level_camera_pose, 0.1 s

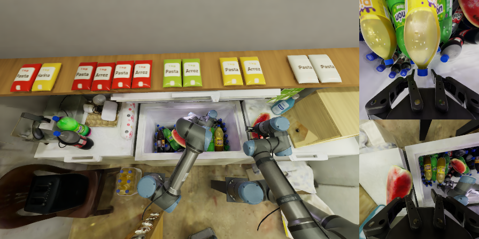R 489 946 299, 2 98 18, -99 0 12, 54. L 272 1360 552, 5 98 20, -97 0 24, 47. Camera 1627, -2 92 38, 100 2 0
R622737325502598518401500512054 L568840388505598520403500524047

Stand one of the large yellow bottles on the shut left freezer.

L568842388505598520403500524007
